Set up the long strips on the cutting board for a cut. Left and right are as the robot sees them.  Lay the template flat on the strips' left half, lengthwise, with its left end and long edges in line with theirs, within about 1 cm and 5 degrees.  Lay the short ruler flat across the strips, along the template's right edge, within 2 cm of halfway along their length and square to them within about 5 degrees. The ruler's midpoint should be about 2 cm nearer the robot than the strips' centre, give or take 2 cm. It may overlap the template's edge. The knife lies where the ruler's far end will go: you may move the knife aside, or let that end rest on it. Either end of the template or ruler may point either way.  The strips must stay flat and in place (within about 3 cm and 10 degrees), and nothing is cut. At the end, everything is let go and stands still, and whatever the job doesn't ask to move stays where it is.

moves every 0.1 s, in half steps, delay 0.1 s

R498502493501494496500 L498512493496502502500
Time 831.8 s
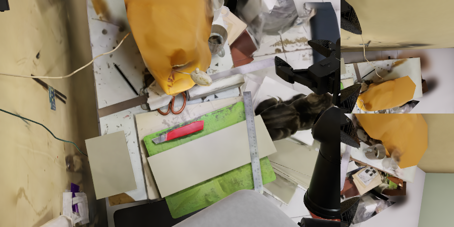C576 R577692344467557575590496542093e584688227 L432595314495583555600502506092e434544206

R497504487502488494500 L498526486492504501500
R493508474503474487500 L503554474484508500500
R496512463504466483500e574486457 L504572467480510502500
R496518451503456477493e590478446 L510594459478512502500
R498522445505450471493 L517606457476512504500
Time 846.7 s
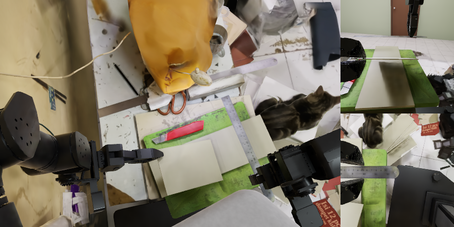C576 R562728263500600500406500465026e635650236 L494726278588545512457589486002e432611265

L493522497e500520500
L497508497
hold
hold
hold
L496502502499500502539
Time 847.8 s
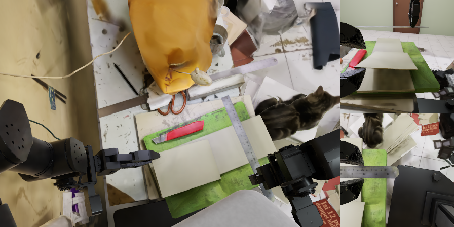C576 R562728263500600500406500465026e635650236 L489734277586549513453587485039e426616263

L469534491495500509500
L465536490495500509500e473518486
L478522492498500506500e468512482
L487500500
L491490498
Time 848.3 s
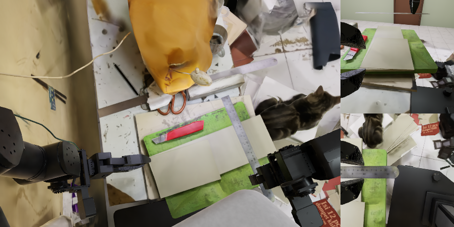C576 R562728263500600500406500465026e635650236 L483741275583555512447583482039e422618261

L490464497495500509500
L490442497492500519500
L496452505497500513500e491432492
L500480500e488476490
L501496498
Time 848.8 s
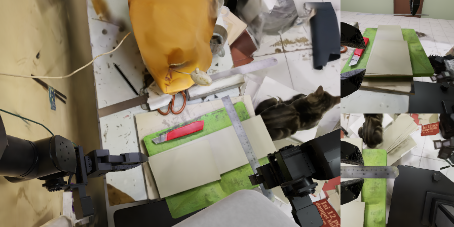C576 R562728263500600500406500465026e635651236 L481733274578562511441578480039e421608260

L503496500
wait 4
R478508490
R454518481502498501490
R430530466
R424536464502500504490e454558499
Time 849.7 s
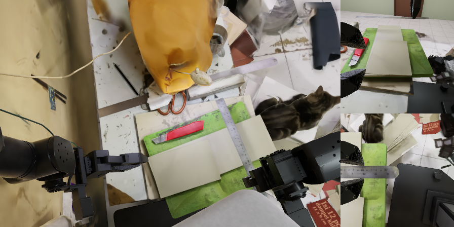C576 R557730261500600501406501465026e631656235 L481733274578562511441578480039e420607260

R428544465e460546501
R443546469502498501490
R458550476502498501490
R469552481502500501490
R484544487
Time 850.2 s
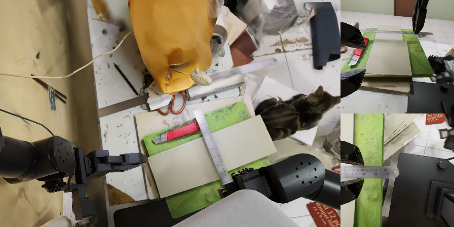C576 R542741256498600505406500465026e622668234 L481733274578562511441578480039e420607260

R493534489499500502490e497500503
R498524496e504494508
R503518500
R500514500
R500510500
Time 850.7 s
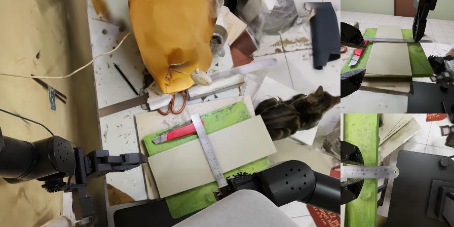C576 R541748254498600505406499465026e620669233 L481733274578562511441578480039e420607260

R500506497
R500504497
hold
hold
hold
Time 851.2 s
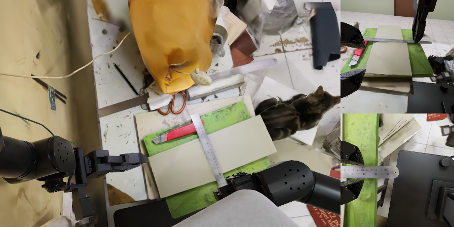C576 R541749254498600505406499465026e620669233 L481733274578562511441578480039e420607260

hold
hold
hold
R501500498500500500514
R501500498500500500511
R501500498500500500509
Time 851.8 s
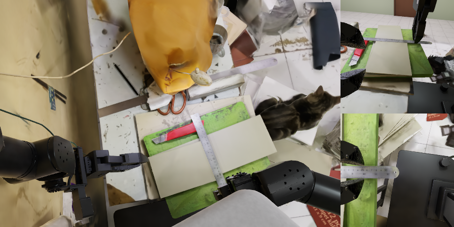C576 R541749254498600505406499465029e620669233 L481733274578562511441578480039e420607260

hold
hold
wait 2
R494502513
R489506527
R491504524
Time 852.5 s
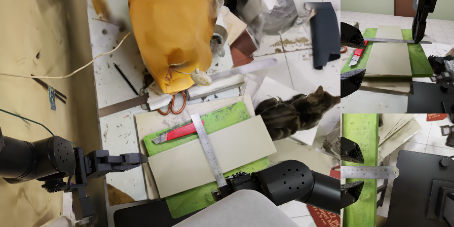C576 R540750255498600504406499465035e620670234 L481733274578562511441578480039e420607260

R494502521
R493500518
R492500522
R495500516
R497500513
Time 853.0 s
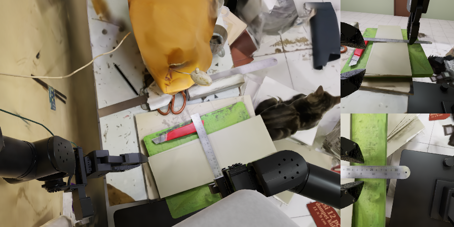C576 R539750260497600504406499465035e617671237 L481733274578562511441578480039e420607260

R496500512
R496500512e498496519
R496500512e499494520
R497500513
R498500509
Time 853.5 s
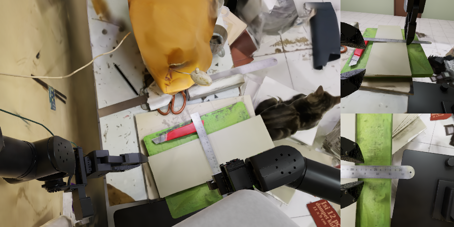C576 R538750262497600505406499465035e616671240 L481733274578562511441578480039e420607260

R499500504
hold
hold
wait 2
R500492497
R502484494
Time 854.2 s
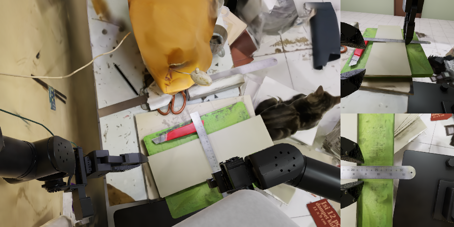C576 R538750263498600505406499465035e616670240 L481733274578562511441578480039e420607260

R503454493503500500520
R506430492501500498520
R501412493502500501530
R501404498502500501521e520466532
R500440503502500501513e515472530
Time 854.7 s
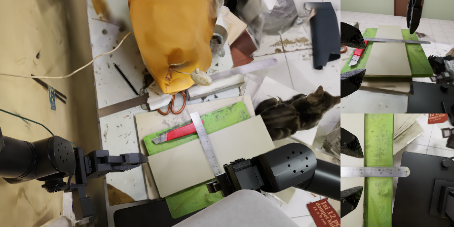C576 R538735260498600504406499465060e618668241 L481733274578562511441578480039e420607260

R502480507503498500505
hold
hold
hold
hold
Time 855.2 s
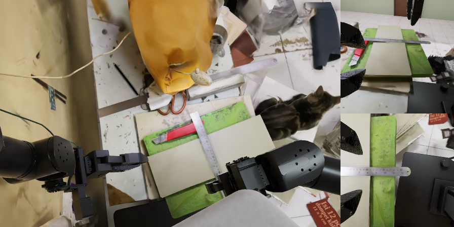C576 R538730261497600505406499465069e620665245 L481733274578562511441578480039e420607260

hold
hold
hold
hold
hold
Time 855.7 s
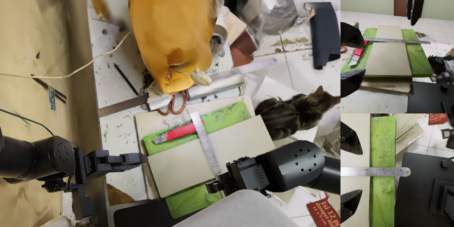C576 R538730261498600505406500465069e620665245 L481733274578562511441578480039e420607260

hold
hold
hold
hold
hold
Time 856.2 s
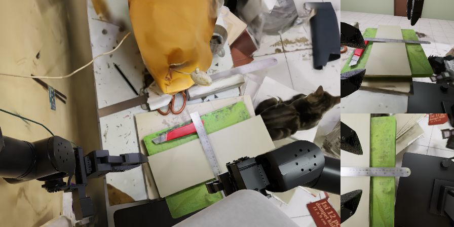C576 R538730261498600505406500465069e620665245 L481733274578562511441578480039e420607260

done
